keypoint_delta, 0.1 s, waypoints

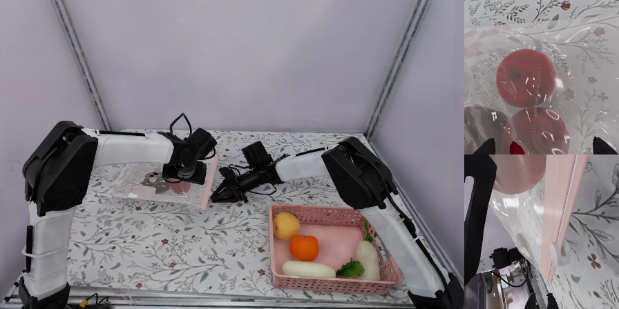R -60 612 516, -90 36 -27, 37 93 0, 7. L -163 585 597, -21 79 58, 97 26 0, 80. Camera 668, -1 64 76, 100 1 0

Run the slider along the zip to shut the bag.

R505504520496499507507516503 L496512500515505489504512493
